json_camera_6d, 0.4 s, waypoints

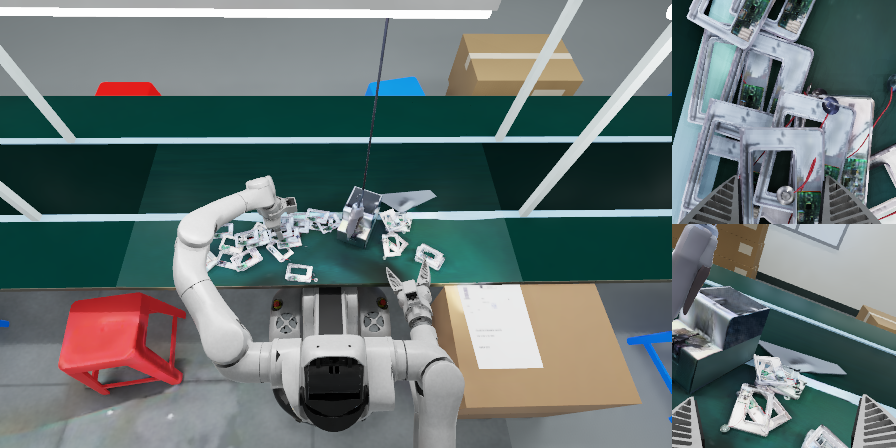R 242 144 1290, -2 -62 78, 94 -29 -20, 119. L -229 27 1517, 3 42 91, 29 86 -41, 61. Camera 1359, 2 -51 -86
{"right": {"position": [0.242, 0.144, 1.290], "rotation": [-0.349, -0.727, -0.591, 0.937, -0.287, -0.199], "gripper": 0.119}, "left": {"position": [-0.229, 0.027, 1.517], "rotation": [0.956, -0.278, 0.099, 0.293, 0.862, -0.413], "gripper": 0.061}}

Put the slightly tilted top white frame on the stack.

{"right": {"position": [0.242, 0.144, 1.290], "rotation": [-0.349, -0.727, -0.591, 0.937, -0.287, -0.199], "gripper": 0.119}, "left": {"position": [-0.228, 0.016, 1.497], "rotation": [0.955, -0.279, 0.098, 0.294, 0.862, -0.413], "gripper": 0.056}}
